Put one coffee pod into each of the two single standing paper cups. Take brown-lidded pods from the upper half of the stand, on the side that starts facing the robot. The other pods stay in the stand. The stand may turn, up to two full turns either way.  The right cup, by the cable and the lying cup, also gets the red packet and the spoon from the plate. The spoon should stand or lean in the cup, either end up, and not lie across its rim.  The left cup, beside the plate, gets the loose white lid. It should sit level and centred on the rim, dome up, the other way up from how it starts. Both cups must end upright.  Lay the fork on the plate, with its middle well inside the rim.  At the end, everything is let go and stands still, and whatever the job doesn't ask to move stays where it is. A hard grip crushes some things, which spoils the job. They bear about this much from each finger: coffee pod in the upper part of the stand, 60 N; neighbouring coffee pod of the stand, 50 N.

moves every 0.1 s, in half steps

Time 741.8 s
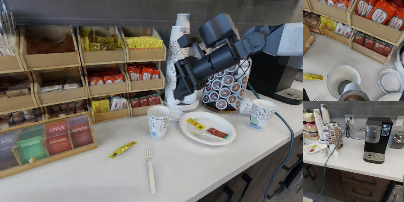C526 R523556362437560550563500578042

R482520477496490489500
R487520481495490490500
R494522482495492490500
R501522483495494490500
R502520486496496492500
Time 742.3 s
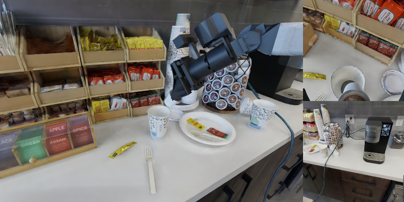C526 R521556361437561548561500579042

R502518486496496492500
R500516487498496493500
R499516489498496493500
R498512490
R500506494
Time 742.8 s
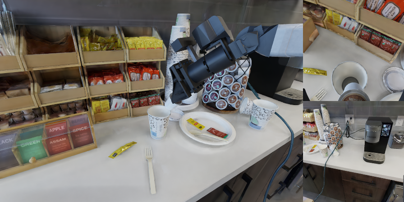C526 R521558360438564546559499581042

hold
R500496503
R500494503
R500494503
R500496503
R500496503
R500496503
R500496503
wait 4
R484502507502500504500
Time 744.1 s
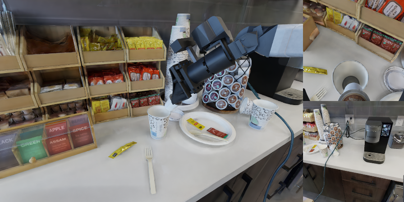C526 R521558359438564546559499581042

R469506515
R448518527505498507500
R439534532505498507500
R458542519
R468550510
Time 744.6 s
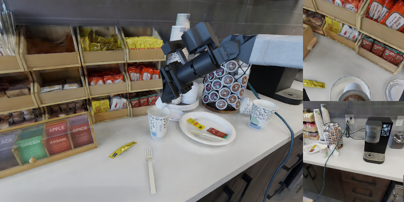C526 R513562365436561548559499581042

R476546503
R479534503
R479532503
R483538501
R487544500
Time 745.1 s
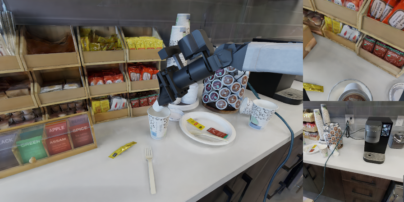C526 R511565367435559548559498581042

R491552495
R491550495495498496500
R491548495
R491544495
R491538495
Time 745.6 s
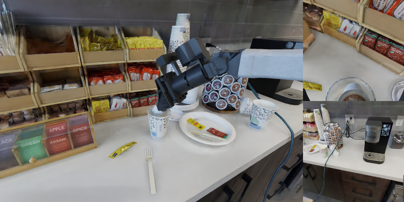C526 R510570367436560548559499581042

R493532496
R494530495
R495530493
R495530493
R496530492
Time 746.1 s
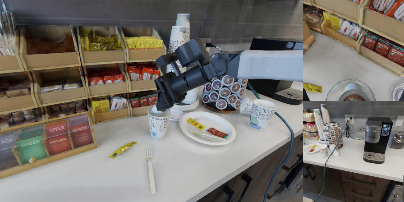C526 R510570367435559548558499581042

R498530493
R498522493
R498508496
hold
R499490502
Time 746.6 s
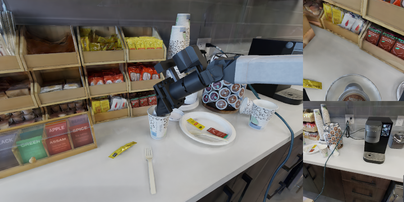C526 R510574366436561546558499582042

R500492503
R502492501
R502494501
R502492501
R502494501
R502494501
R502494501
R502494501
R502494501500502500514
R500494500500502500512
R502494501500502500508
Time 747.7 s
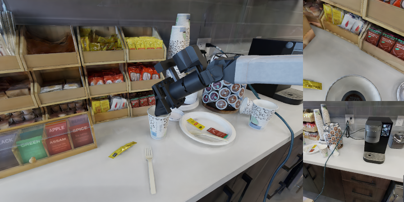C526 R509574366436561546558499582055

R502494501
R500494500
R500494500
R500496500
hold
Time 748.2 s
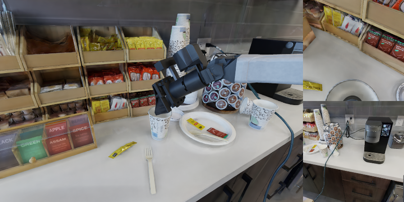C526 R509573367435560547558499582053

hold
R501504498
hold
hold
hold
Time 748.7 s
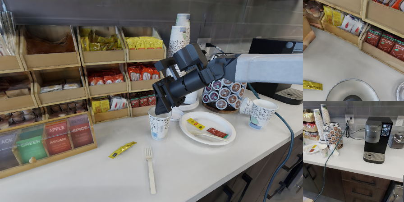C526 R509573366436561546558499581053

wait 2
R505484497502500501500
R509466492
R532442475
R553418459501498498500
R574412450497496495500
R579412457497496495500
R582436462495494490500
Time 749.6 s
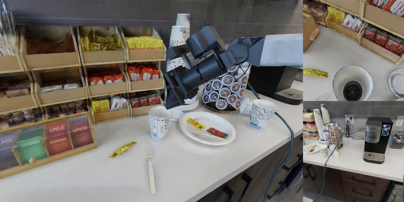C526 R519562359437563545558499581053

R593488471488492480495
R599528479482490472495
R603550487477490468495
R607558491476490467496
R604550488477488468493
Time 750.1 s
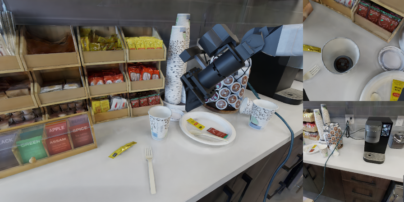C526 R535565357447576537557499582041

R594544488480486470500
R593544489480486470496
R593546492479488472495
R587548493481490473500
R580550495481492476500
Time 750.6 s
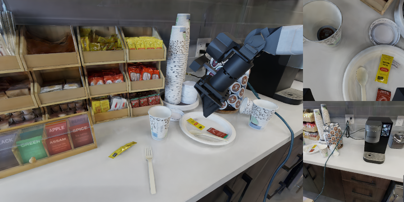C526 R550570358458586529554498584036

R568552494484492479495
R556550492484492481495
R546550492484492484500
R541546492486492486500
R532540493488494490500
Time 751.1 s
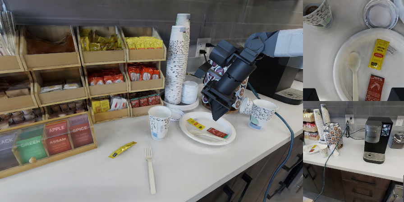C526 R560574359467591523553498585031

R528536492489494491500
R526536494489496491500
R528536495489496491500
R529538496489496491500
R528536498489496491500
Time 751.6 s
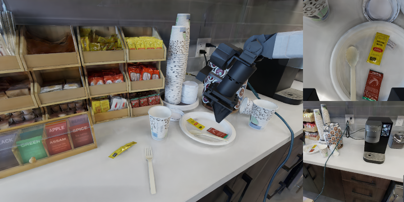C526 R563576358470593521552498585031

R524532497491496492500
R518530494492496494500
R512526495494496495500
R511522496495496496500
R511522496494496498500
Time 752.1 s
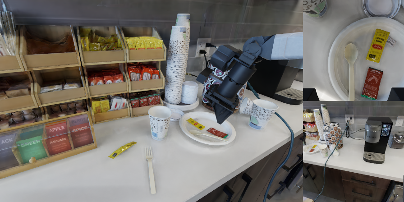C526 R564577358471594519552498586031

R511522496494496498500
R510520498494498498500
R506514500
R501508498
hold
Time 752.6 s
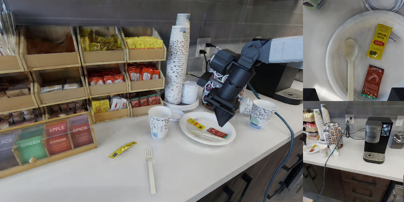C526 R566580358473595516551500586031

hold
R497496500
R497496500
R499496502
hold
R499496502
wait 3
R487514502498502496500
R478532505496502492500
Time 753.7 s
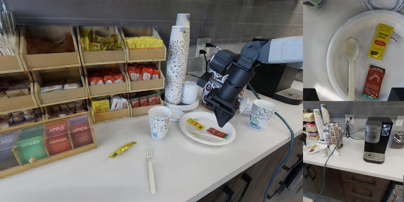C526 R565580358473595516551500586031

R460552516495502490500
R456562518495502490500
R457556514495502490500
R472538508496502492500
R482526509500504494500
